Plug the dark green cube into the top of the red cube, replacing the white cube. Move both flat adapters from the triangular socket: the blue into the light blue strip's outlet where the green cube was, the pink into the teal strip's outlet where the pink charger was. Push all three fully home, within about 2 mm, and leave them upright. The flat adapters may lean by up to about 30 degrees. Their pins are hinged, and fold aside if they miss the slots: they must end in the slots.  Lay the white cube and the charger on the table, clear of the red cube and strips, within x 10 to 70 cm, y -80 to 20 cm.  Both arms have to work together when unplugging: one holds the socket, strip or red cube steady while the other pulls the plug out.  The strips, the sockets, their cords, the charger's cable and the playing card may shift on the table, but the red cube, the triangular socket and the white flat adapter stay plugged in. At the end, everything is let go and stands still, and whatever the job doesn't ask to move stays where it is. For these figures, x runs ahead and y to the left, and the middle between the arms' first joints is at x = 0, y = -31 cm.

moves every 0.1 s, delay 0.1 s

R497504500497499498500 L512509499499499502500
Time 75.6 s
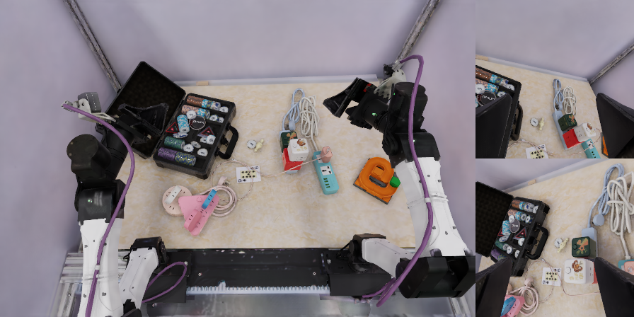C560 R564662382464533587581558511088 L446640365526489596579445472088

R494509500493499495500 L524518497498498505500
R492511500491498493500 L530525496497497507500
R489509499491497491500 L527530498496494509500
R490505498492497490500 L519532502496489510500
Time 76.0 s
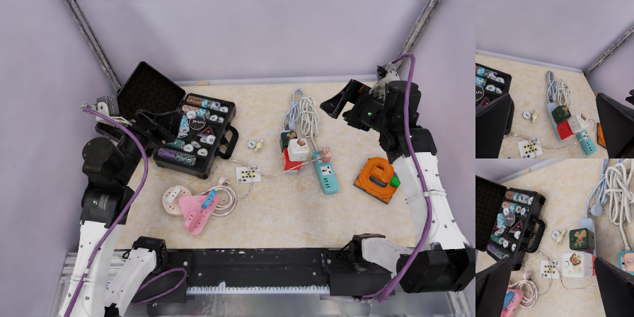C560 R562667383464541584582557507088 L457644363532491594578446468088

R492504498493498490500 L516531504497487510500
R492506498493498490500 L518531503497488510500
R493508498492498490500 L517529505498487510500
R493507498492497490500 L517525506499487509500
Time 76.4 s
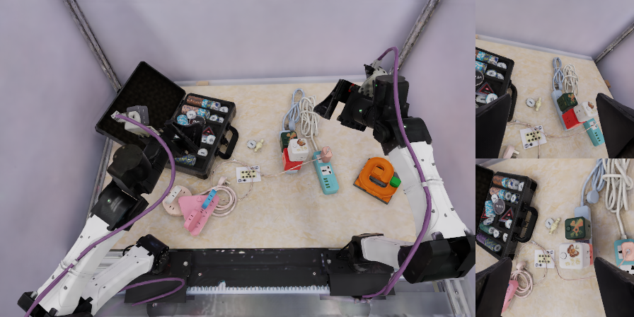C560 R559670382465552578586551504088 L467654361530499595584452473088

R493506499492497490500 L520526506500488509500
R492507498492497489500 L521525504500488508500
R492507497492497490500 L521522503500489507500
R492508497492497490500 L523521502500490507500
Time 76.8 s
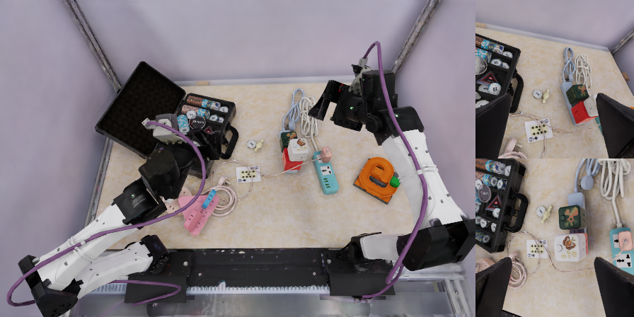C560 R556674382468562572589545501088 L476663361525506597589460479088

R493508498492497490500 L524522502500490507500
R494507498492497490500 L523522501500491506500
R493507498492497490500 L525524499499492506500
R493507497491497489500 L526524499499492506500
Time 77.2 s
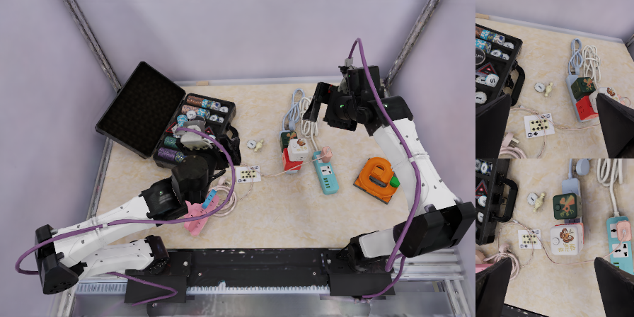C560 R553678382471571564592538499088 L486671361519510598594468485088

R493507496492497490500 L525522498499493505500
R492508496490496489500 L527520498500493504500
R492511495489496489500 L529517498500493502500
R492510496489496489500 L529512499500494501500
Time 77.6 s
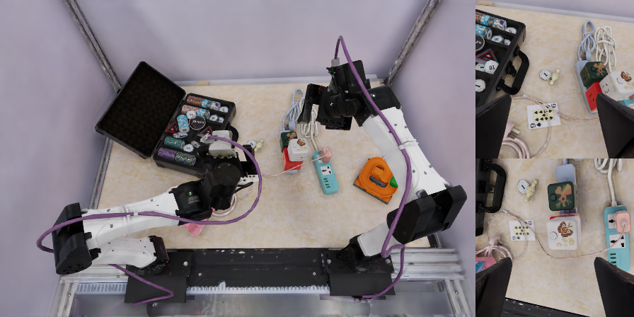C560 R550682382476579556595530498088 L496683360514516598597480489088

R492513495488496488500 L530513499500494501500
R493514494488496487500 L530515500500493501500
R493513494488496488500 L529516499499494501500
R495513493489496488500 L530521499499494502500
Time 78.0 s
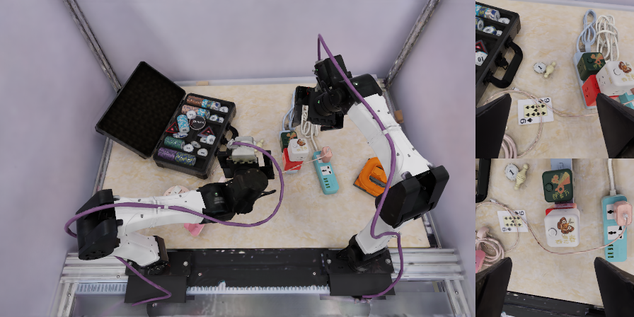C560 R547687382482588545598521498088 L506690359510518598599485492088

R497513492489497489500 L528523499499494503500
R498511493490497490500 L526522499499494503500
R499510493491497491500 L527525499498494504500
R499510494492497491500 L526526499498494505500
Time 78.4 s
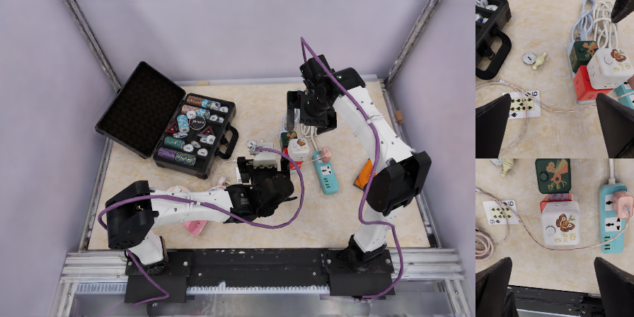C560 R544692382489593534599513499088 L517698359507521598599489496088

R500509493493497492500 L525524499499495505500
R500511494493497492500 L524528498499495506500
R501514495492497492500 L524529498499495507500
R502516496492497491500 L527529499499495507500
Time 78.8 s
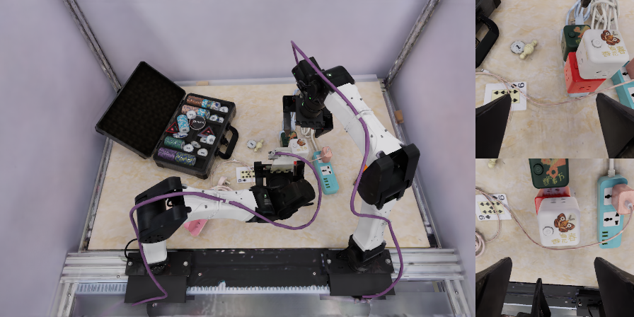C560 R544696381493596527600507499088 L527708360503524597600494498088

R502512496493497492500 L519522499500495506500
R502505495496497494500 L515524498500495506500
R502498495499497496500 L512522498500495506500
R502494496500497497500 L514521499501496505500
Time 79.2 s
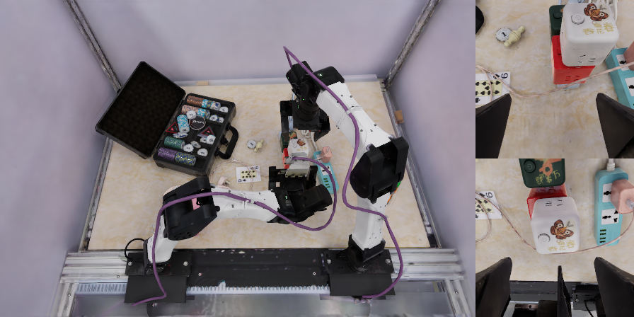C560 R544702381498598520600502499088 L535717360500527596600498501088

R501494496500497497500 L508518498501497505500
R501494496500497498500 L502517498502497504500
R501494496500497498500 L501512498502497503500
R501495497500497498500 L503509499503497501500
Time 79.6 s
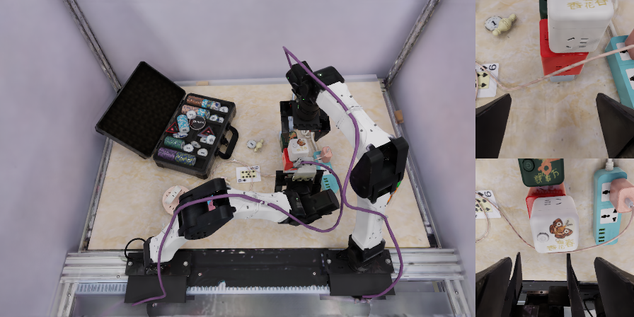C560 R544701380499598520600501500088 L539724360498529596600501502088

R501496498 L502509499503498502500
R501498499 L500508499503498502500
L501506499503498501500
L502505499503498501500
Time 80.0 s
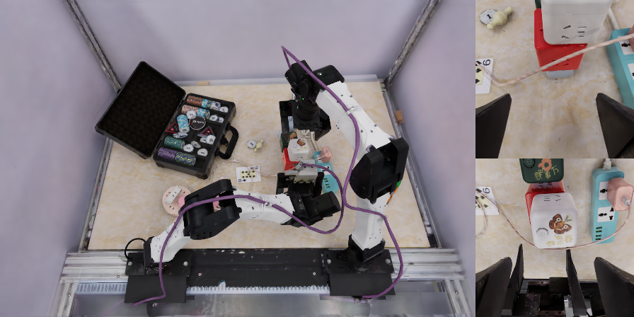C560 R544700380500598520600500503088 L540728359497530595600502502088

L503505499504498500500
L503504499504498500500
L502501500504498500500
L500498500504498500500
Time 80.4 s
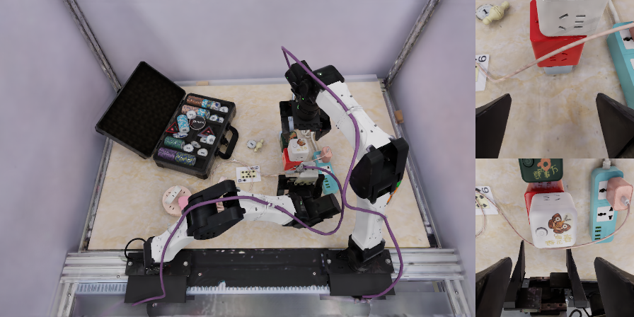C560 R544700380500598520600499503088 L541731359497530595600503502088

L500495500504498499500
L500494500504498499500
L499494500504498500500
L499495500504498500500
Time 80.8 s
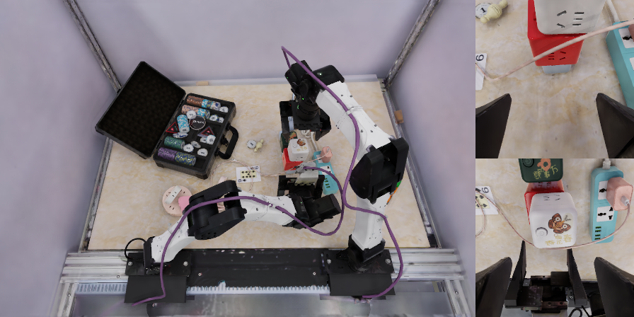C560 R544700380500598520600499503088 L541731359497529596600503502088

L499496500503498500500
L500497500
hold
hold
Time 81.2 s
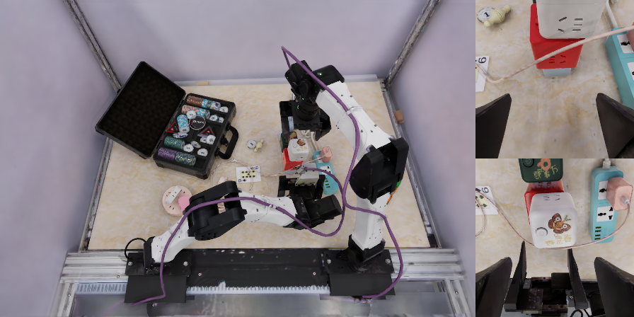C560 R544700380500598520600499503088 L542730359496526596600501504088

L498502500
L498503499
L498502499
hold
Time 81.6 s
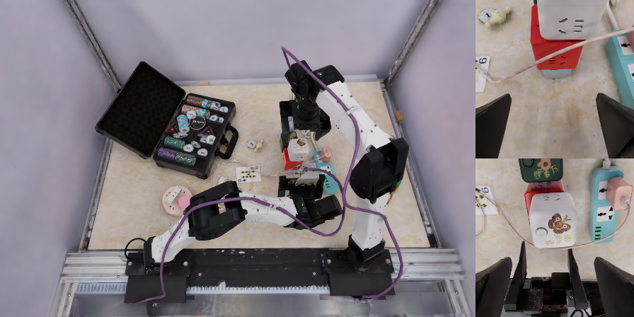C560 R544700380500598520600499503088 L541730360495526596600502504088

hold
hold
hold
hold
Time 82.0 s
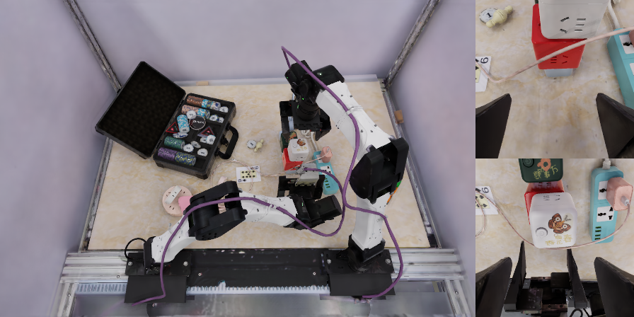C560 R544700380500598520600499503088 L541730359495526596600503504088

R500509500497499500500 L502505511501499500500
R500518501494497500500 L503510522503498500500
R500525501492497500500 L504512531504497500500
R500529500491496500500 L503511537505497500500
R501527499492497501500 L501503540505497499500
R500524498493497501500 L502496539504498498500
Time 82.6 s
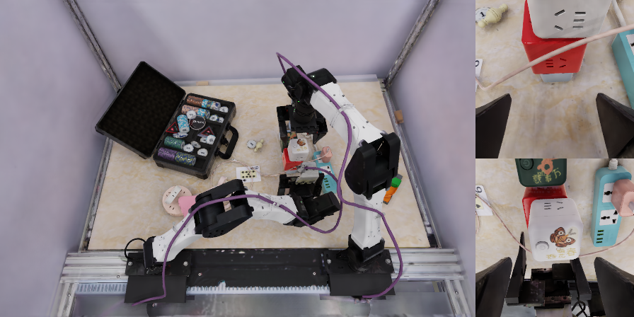C560 R544708380501599513600498505088 L541736365493525597600505506088

R501522499494498502500 L502494536503500498500
R500523499494498502500 L502496535
R501523499494499501500 L504497526
R500523498494499501500 L505499516
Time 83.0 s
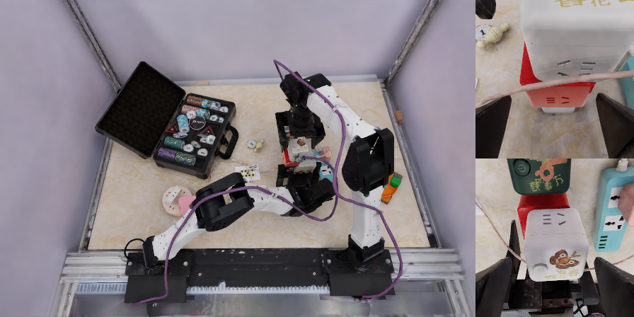C560 R544715380502600507600498506088 L540735375490521597600504509088

R500516499496499501500 L507499508499503498500
R501508498497499502500 L507498505499503498500
R500502498 L507498504499503498460
R501499498 L506498504499502498460
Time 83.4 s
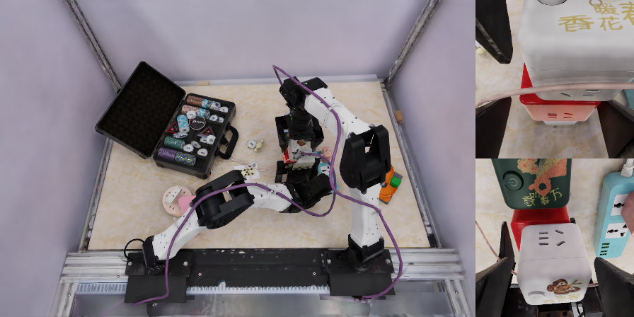C560 R544720380502600504600497506088 L540735378490521597599504509082

R501499497 L505499504500502498467
R502499497 L504498503500501498485
R502499497499500501460 L503498502500501498485
R501499497499500501460 L502499501500500498485
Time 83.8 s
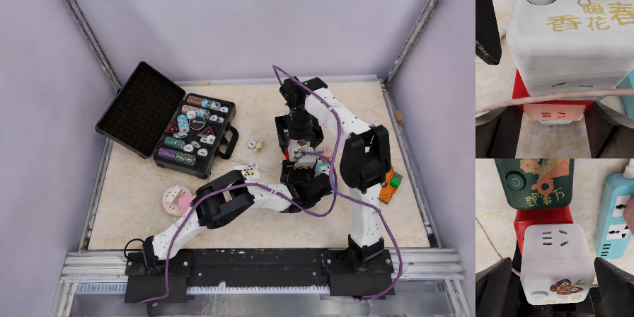C560 R544720380501600504600498507083 L541735378492522597600504507060

R501498498500500500460 L498513498497502503490
R499498499500500501460 L495526495494503507490
R499498499501500500460 L494532494493504509490
R499498499501500500460 L493531494493504509490
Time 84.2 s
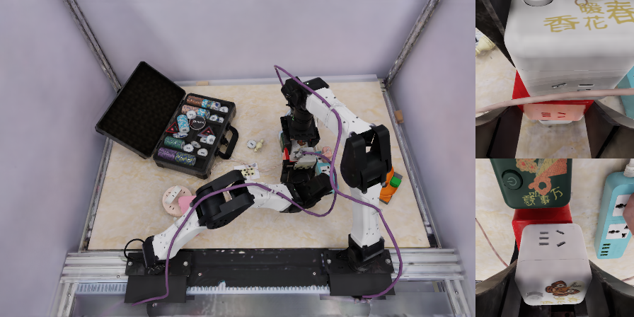C560 R545721380500600503600499507058 L541735378493522597600504507060

R500498499 L493530494493503509490
R500490499 L493530494493503509490
R500482499 L493530494493503508490
R499476499503500500490 L493530494493503508490
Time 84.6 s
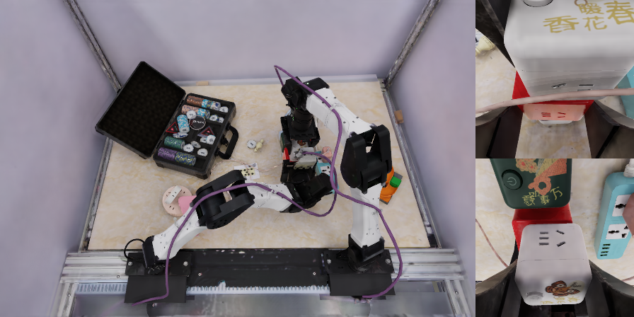C560 R545721380501600503600499507058 L541735378492522597600504507060

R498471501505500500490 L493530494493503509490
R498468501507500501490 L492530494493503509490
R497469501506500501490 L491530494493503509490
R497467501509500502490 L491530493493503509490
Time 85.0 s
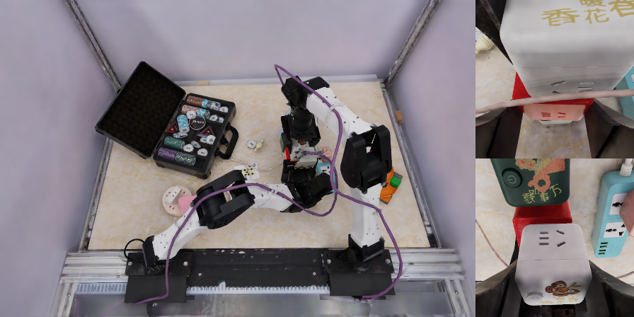C560 R545719380501600504600498507058 L542735378493522597600503507060

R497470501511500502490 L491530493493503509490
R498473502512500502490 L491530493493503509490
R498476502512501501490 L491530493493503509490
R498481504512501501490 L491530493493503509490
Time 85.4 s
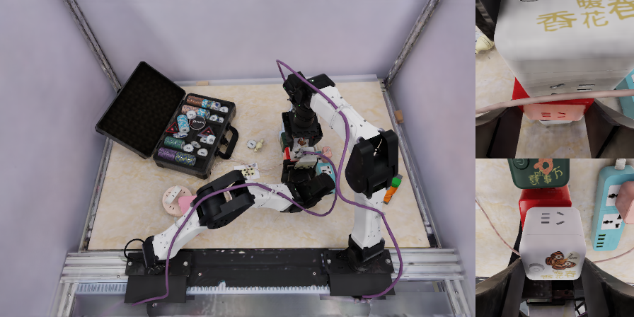C560 R545712379500600510600500508058 L542735378493522597600503507060

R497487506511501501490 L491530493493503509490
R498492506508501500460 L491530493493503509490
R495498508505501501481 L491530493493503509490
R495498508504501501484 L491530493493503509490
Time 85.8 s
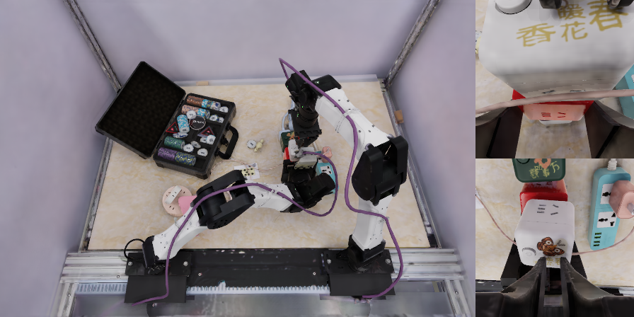C560 R546708378499599517600499508011 L542735378493522597600503507060

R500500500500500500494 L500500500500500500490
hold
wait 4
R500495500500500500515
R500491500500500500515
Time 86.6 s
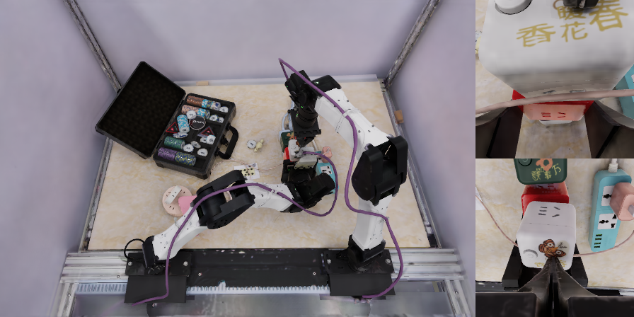C560 R545709379499598517600499508000 L542735378493522597600503507060

R499490500498500500538
R497488501497500500526
R496490502496501500540
R496496501494501499525
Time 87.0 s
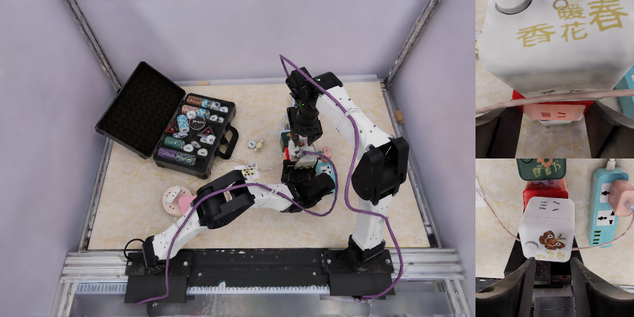C560 R545705379499598518600500508041 L542735378493522597600503507060

R497501498492501499540
R496501498492501499527
R497501498494501500519
R498501498496501500500
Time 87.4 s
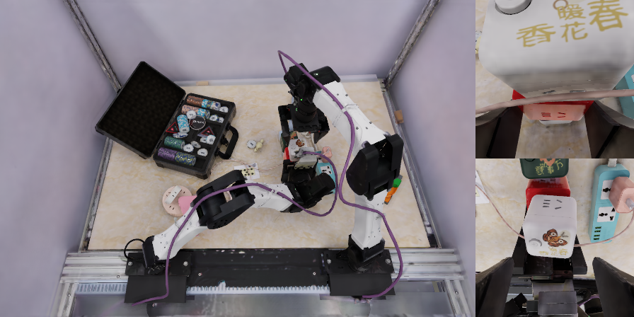C560 R544704379499599513600499508085 L542735378493522597600503507060

R499502498497501500500
R499502499
R498502500
R498502501
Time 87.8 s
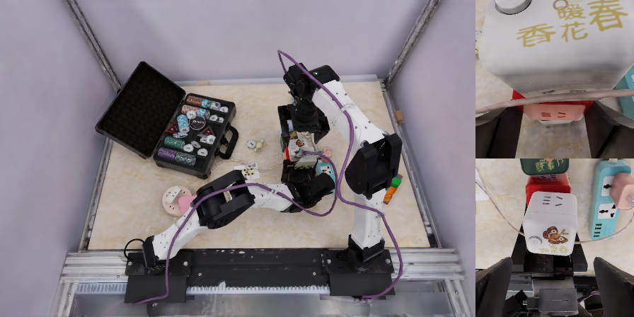C560 R545704378500599511600499508087 L542735378493522597600503507060

R499502502
hold
hold
hold
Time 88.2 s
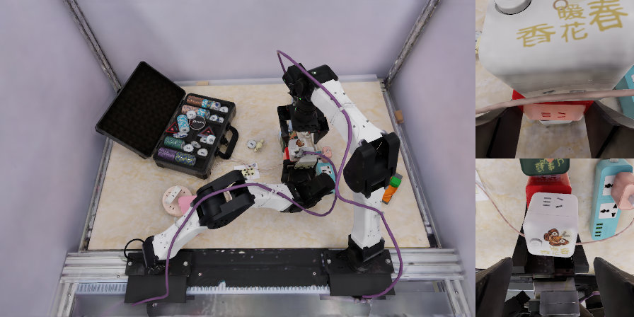C560 R544704379500599510600499507087 L542735378493522597600503507060

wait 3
R500508500501499500500
R499517500501498500500
R499524500
R499525501503497500500
R498521504505497501500 L498509498498501503490
R498518505506497502500 L496516496496502505490
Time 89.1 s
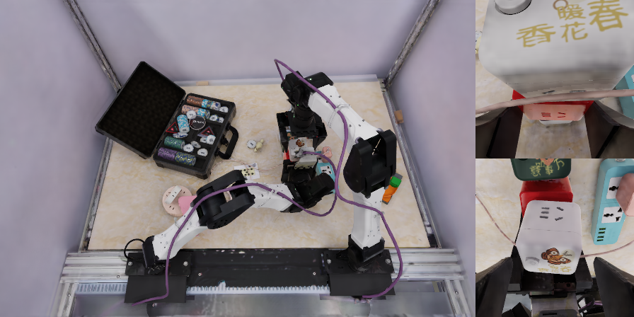C560 R545713377502600506600498507087 L542735378493522597600503507060

R499515506507497503500 L494524494494503507490
R500513506507497503500 L492532493493504509490
R500505506507497503500 L491539491491505512490
R500497506506498502500 L489546489489505514490
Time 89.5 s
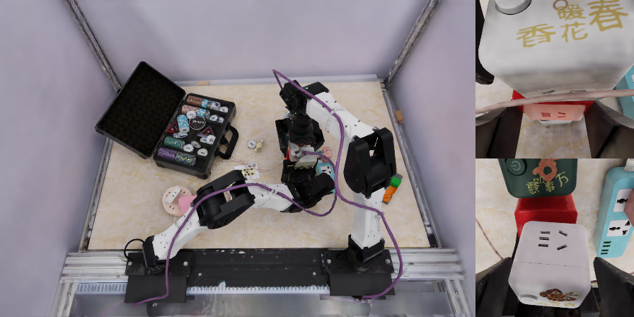C560 R544721377502600506600498508087 L542735378493522597600503507060

R500492506506498502500 L489546489489505514490
R501491503505498502500 L489545490490505513490
R501491503505498502460 L489545489490506513490
R501491502504498502460 L489545489490506512490
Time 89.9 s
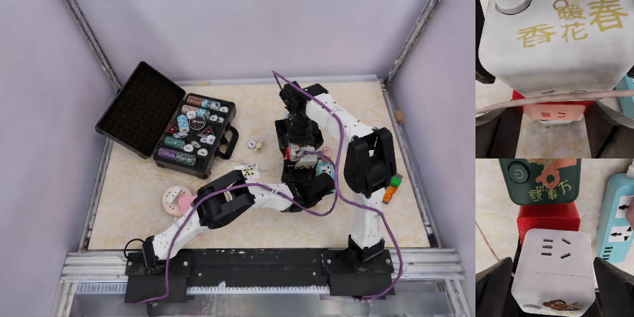C560 R544722378501600508600498508082 L542735378492522597600504507060

R502492501504499501460 L489545489490506512490
R499495500502499502460 L489545489490506513490
R499498500501499501460 L489546489489506513490
R499499501501499501460 L488546489489506513490
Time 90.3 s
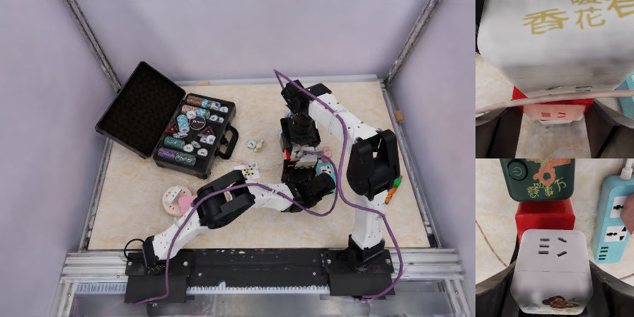C560 R545720379500599511600498509058 L542735378492522597600504507060

L489545489489506513490
L489545489490506513490
R500494502496499500490 L489545489490506513490
R501488504493498499490 L489545489490506512490
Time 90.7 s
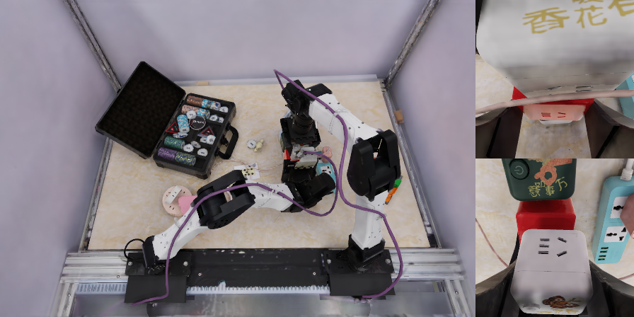C560 R545720379500599512599499510058 L542735378492522597600504507060

R501483504492498499490 L489545489490506512490
R502488501492498498490 L489545489489506513490
R506497492490499496490 L489546489489506513490
R507504488489499495490 L489545489489506513490
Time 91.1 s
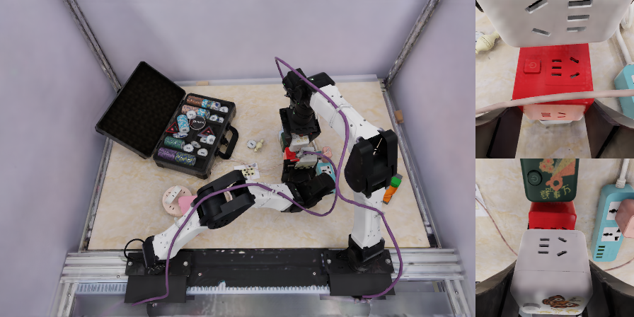C560 R543712382497599513599502512058 L542735378492522597600504507060

R506504492491500496490 L489545489489506513490
R504503494492500497490 L489545489489506513490
R504501495493500497490 L489545489489506513490
R504500496494500497490 L489545489489506513490
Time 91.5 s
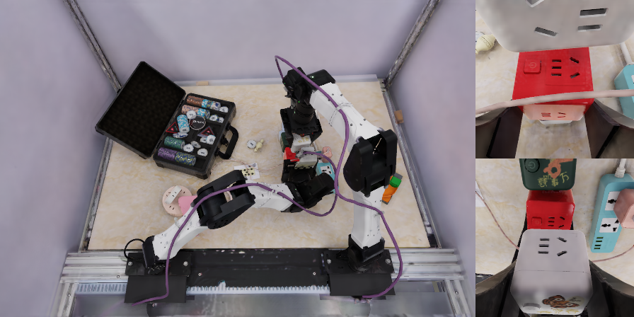C560 R544710381498599510599501513058 L542735378492522597600504507060

R504501496494500497490 L489545489489506513490
R504505496493501496490 L489545489489506513490
R504507497493501496490 L489545489489506513490
R504509497494501496490 L489545489489506513490
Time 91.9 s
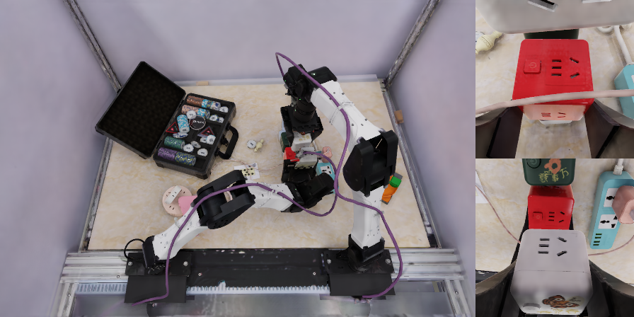C560 R544708381498599510599501513058 L542735378492522597600504507060

R504510497494501497490 L489545489489506513490
R504510496494501497490 L489545489489506513490
R504510497494501497490 L489545489489506513490
R503509497495501497490 L489545489489506513490
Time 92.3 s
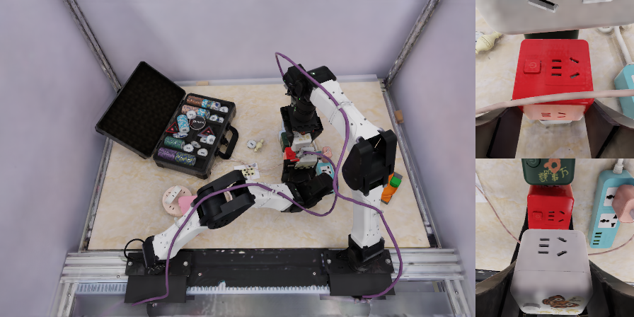C560 R544708380498600508599501513058 L542735378492522597600504507060

R502506498496500498490 L489545489489506513490
L489545489489506513490
R500497500 L489545489489506513490
R500497500 L489545489489506513490
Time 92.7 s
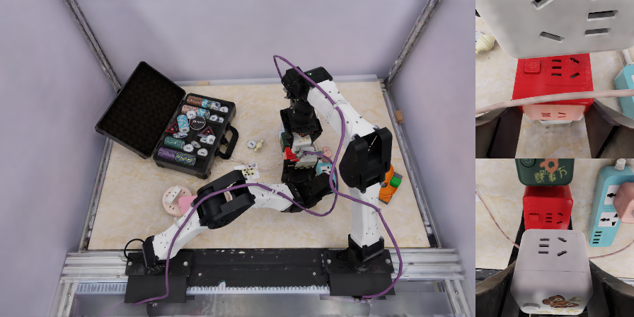C560 R545710380500600504599499513058 L542735378492522597600504507060

L489545489489506513490
L489545489489506513490
L489545489489506513490
R502488502506501500490 L492533492492504509490
R504477504512502500490 L494522495495503506490
R515472513518503501490 L497512497497502503490
R528469520524504501490 L499502499499500500490
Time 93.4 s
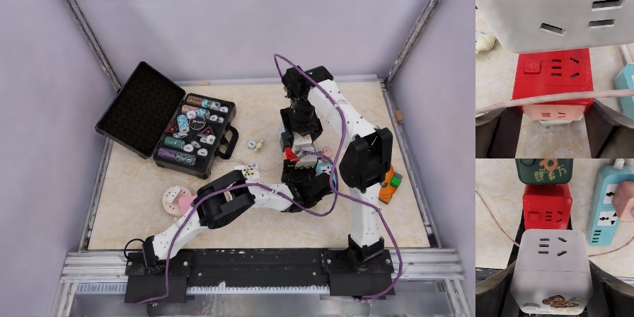C560 R545709380500600506599499513058 L542735378492522597600504507060

R528474521523504501490 L499500499500500500490
R533481528523504500490 L499501499500500500528
R534487534524502499490 L499501499500500500528
R531492533523501499490 L499500500500500500525
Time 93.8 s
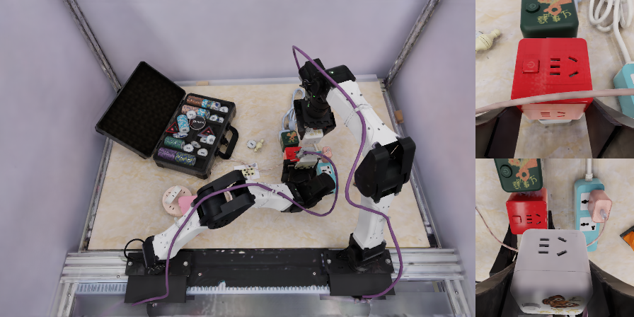C560 R554703384499597522600500507058 L543736378494523597600504506073

R533490535525501499490 L497494500
R534485539528501500490 L496490501502498499500
R531484538526501500490 L496489501503497499500
R531488539527501499490 L496488489503495499500
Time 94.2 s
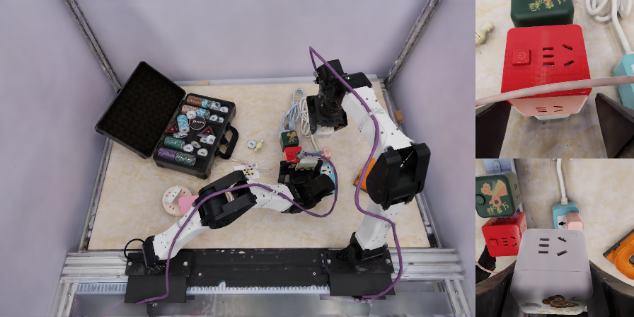C560 R564704391499593536600499504058 L543739378495524597600505504086

R531494541528501499490 L497487476503493499500
R526496535526500499490 L497487474503493499500
R524500536527500500490 L504484471503495498500
R523501540529500500490 L506484472503497497500
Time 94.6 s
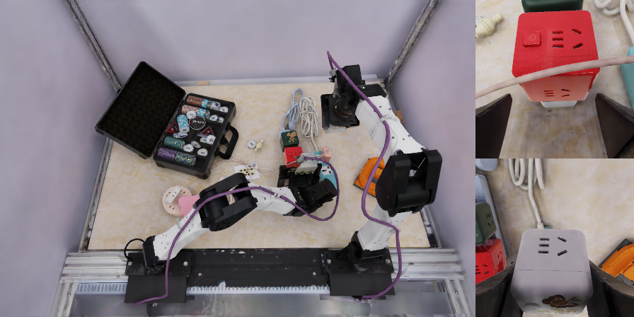C560 R575708397502587549600498500058 L542739373491524597600506508086

R519500538528500501490 L503485479503497498500
R519503538528500500490 L507487486502502499481
R520503540529500501490 L512487490502507499481
R521505540530500500490 L517486493501511499486
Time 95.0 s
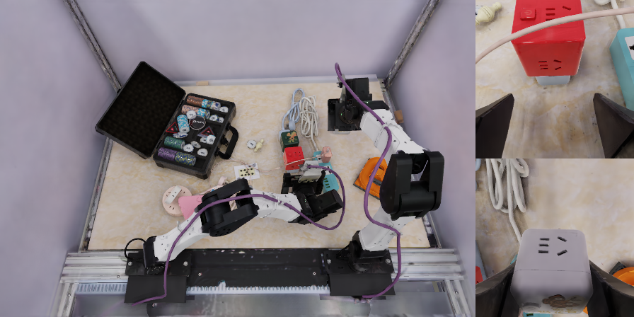C560 R582717402503580560600498497058 L544738367492524597600505507075

R522505541531500500490 L522484495500515498482
R522504543532500500490 L530478496499518496483
R522506544532500500490 L535473497499520494487
R520512541529499499490 L538472498499523494482
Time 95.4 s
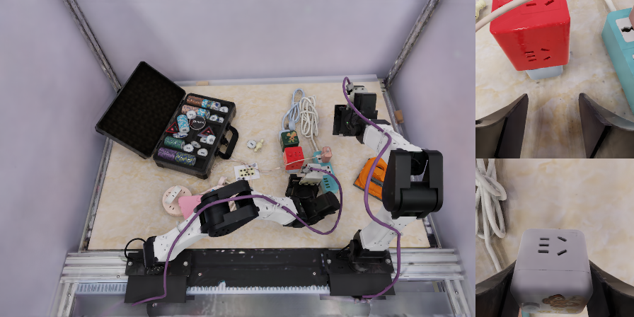C560 R589725407504568573600500494058 L547741366502526596600508496051

R517512537527499499490 L537474498499523495483
R513505533525499499490 L533476499499521495488
R509498529523498498490 L534476500499522495482
R505493526520498498490 L532475500499521495483
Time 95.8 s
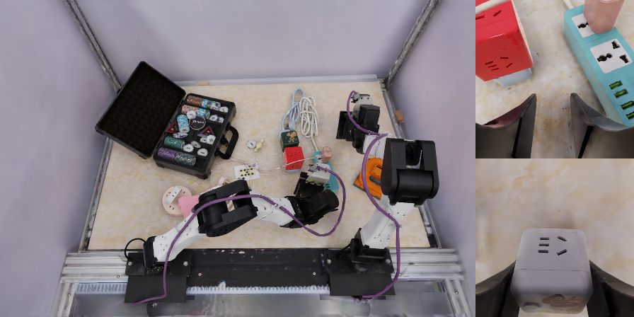C560 R596736413506559580600502491058 L555740364520530593597507477032

R503492522518498498490 L530475502500520495487
R502491517515498498490 L524474502500516495500
R501492512512498498490 L522474501501514495482
R500492510511498498490 L520474500501513495483
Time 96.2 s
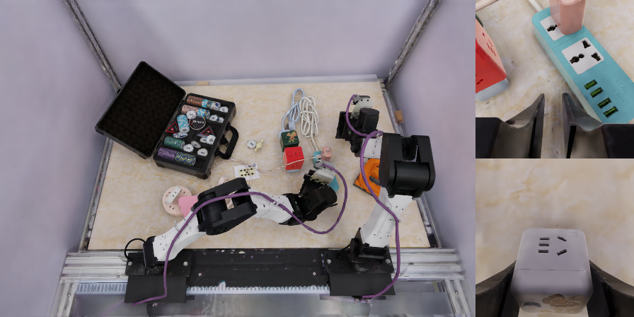C560 R597739417505552585600502492058 L560740365534533588592507462013

R499493509510498499490 L520473500501513494490
R499496508509499499490 L520473501501512494500
R499498506508499499490 L520472501501512494500
R499498506508499499490 L520472501501511493500
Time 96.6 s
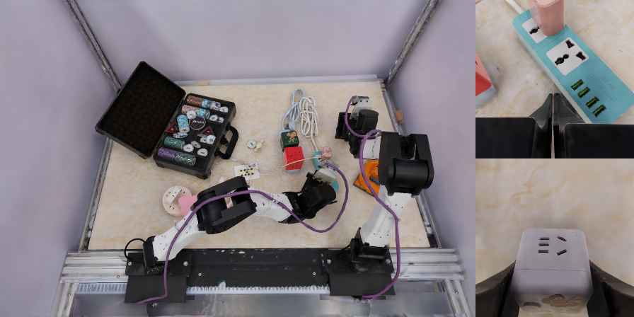C560 R596740418505551586600502493058 L563741364542535584588507453000

R500497505508499499490 L518471501501509493500
R500496504507499499490 L516470502502507492500
R499496503506499499490 L513469503503504492500
R498497502505499499490 L512468503503503492500
